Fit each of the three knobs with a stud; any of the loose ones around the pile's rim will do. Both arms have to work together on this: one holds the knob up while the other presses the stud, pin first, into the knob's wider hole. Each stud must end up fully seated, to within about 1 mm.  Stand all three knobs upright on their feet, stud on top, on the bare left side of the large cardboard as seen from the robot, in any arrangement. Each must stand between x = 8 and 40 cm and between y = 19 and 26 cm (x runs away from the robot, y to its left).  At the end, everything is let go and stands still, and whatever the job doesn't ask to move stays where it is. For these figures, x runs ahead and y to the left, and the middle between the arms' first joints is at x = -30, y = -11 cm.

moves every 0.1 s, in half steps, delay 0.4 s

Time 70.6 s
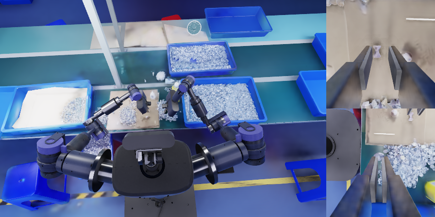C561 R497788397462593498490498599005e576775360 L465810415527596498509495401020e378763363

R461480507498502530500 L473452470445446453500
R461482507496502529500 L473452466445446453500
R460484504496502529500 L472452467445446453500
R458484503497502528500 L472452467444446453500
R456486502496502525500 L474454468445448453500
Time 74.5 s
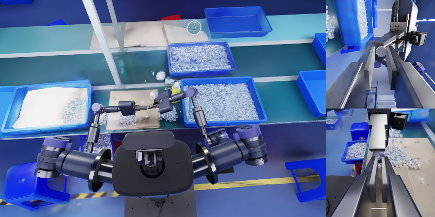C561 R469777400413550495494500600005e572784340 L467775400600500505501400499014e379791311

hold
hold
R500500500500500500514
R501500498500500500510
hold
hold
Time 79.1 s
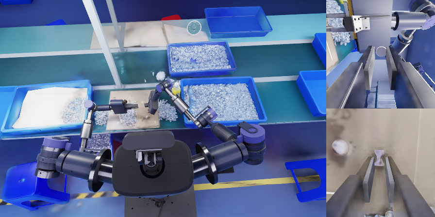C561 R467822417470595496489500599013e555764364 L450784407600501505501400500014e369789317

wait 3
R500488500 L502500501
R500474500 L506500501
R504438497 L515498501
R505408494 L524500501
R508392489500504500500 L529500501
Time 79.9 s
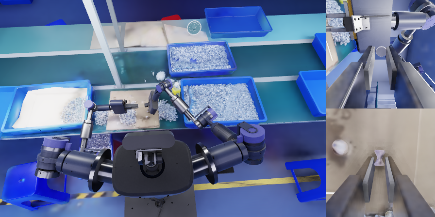C561 R467821416471595496488500599014e554763365 L450784408600501505501400500014e370789317

R515390483500506500500 L529500501
R517392480500506500500 L526500502
R520398479500506500500 L526500502
R513428484 L520500501
R506460492 L512500499
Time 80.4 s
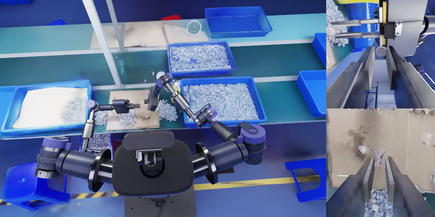C561 R469799413471595496491501600014e553761367 L455783408600500505500400499014e372790318

R502484496 L504500500
R500496500
hold
hold
L504500502
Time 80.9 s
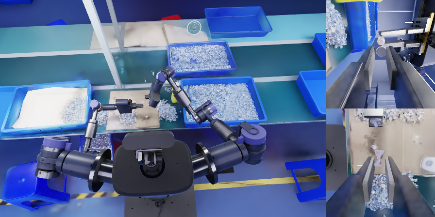C561 R472784410471596497493501600014e552757370 L459783408600500505500400499014e375790318

L507500504
L519500507
L527500509
L530500507
L528500503
L518498500
L509500500
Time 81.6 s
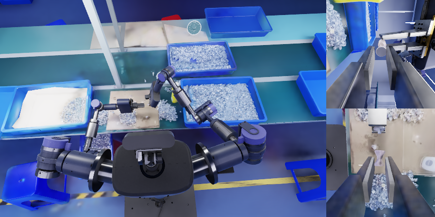C561 R472783410471596497493501600014e552757370 L463783410600500505500400500014e376789319

L504500500
hold
hold
hold
L502500501
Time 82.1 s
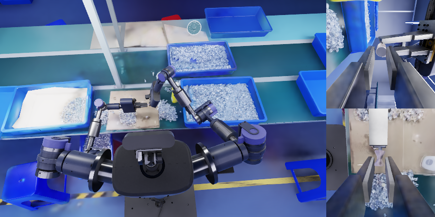C561 R472784410471596497494501600014e553757370 L467783410600500505500400500014e379789320

L504502502
hold
L504500500
L504500500
hold
L504500502e486500502
L504500500e486500502
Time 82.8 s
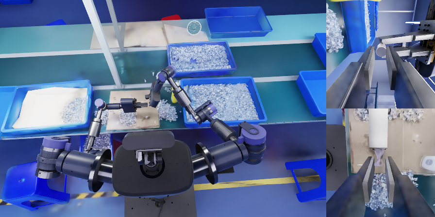C561 R472784410471596497494501600014e553757370 L468783410600500505500400500014e378789320

L504500500
hold
L504500502
L504498500
L500500500
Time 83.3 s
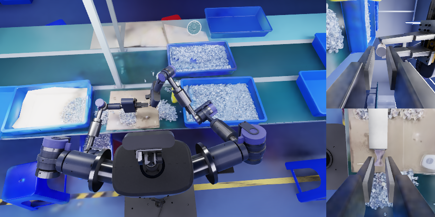C561 R473784410472596497494501600014e553757370 L468784410600501505501400500014e377789320

L500500500
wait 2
R498500499500502500514
R498498499500502500514
R500498500500500500505
R500500500
hold
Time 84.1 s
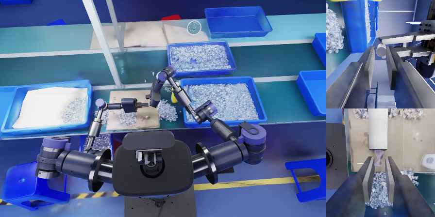C561 R472784410471596497494501600022e553757370 L469784410600501505501400500014e377789320

hold
R507500499 L487502500499500506500
R512500499 L473502500499500511500
R527500496 L438510497499500529500
R540500492501500498500 L410520496498500544500
R548502491501500494500 L404530490500500552500
R548502489501500494500 L404536486499500558500
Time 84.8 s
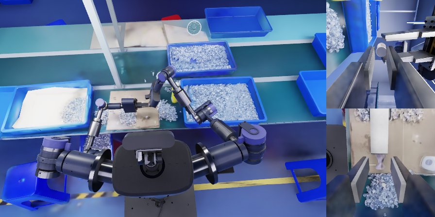C561 R472783410471596498494501600027e553758370 L467783410600504505504400500014e373788321

R547500484500500491533 L405538484497500557500e442480524
R548500482501500489533 L403540483497500557500e455478526
R546498481501500489517 L404536486497500557500
R547500479499500488500e505510491 L404536486500502556500
R546500477500500487500e501510489 L404536486500502556500
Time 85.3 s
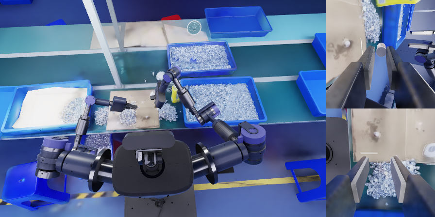C561 R484783407475597498494500600044e558761370 L442792407587550504550413503014e355784325

R546500477500502487500 L404536486497500557500e477474535
R546500477502500488500 L404534486497500557500e489478535
R545498478502500488500 L406532485497500557500
R544498480500500487500 L417544491497500553500
R542498479500500487500 L430554495497500548500
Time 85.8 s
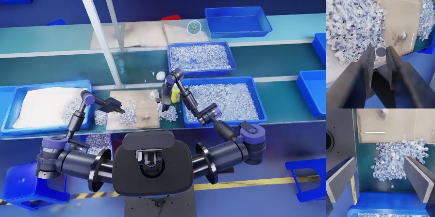C561 R496782401486599498494501600061e561763369 L416802403549587502587451505014e345778333

R534500482501500489500 L455558499498500538500
R527500487501500494500 L476556503499502524500e521508499
R517500493 L490538502500500513500e518510496
R508500497499500497500 L498520499499500506500
L500506500
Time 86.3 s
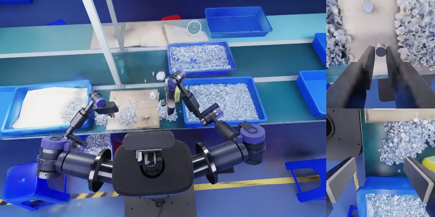C561 R507782396497600499493500600061e563764369 L397814400506600500600494505014e343773339

hold
hold
hold
L500502500
L500504500
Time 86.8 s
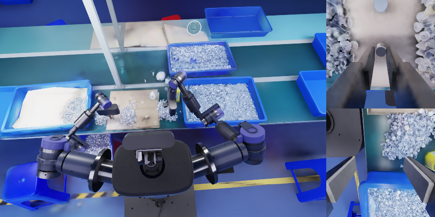C561 R510782395499600499493501600061e565765369 L396820401500600499600500505014e345774339

L500504500
L500504500
L500504500
L500504500
L500504500
L500500500
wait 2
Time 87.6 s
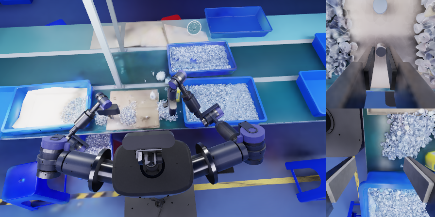C561 R510782395499600499493501600061e565765369 L396820401500600500600500505014e345774339

L500498500
L498496499
hold
L500498500500500500514
L501498498500500500512
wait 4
L500490500
L500480500
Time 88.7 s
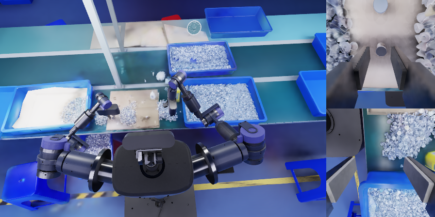C561 R510782395499600499493501600061e565765369 L396820401500600500600500505027e345774340

L497452501
L497424501
L492412503
L486410502e523488534
L484410501500500500533e527488534
L484414501500500500533
L488440501501500498517
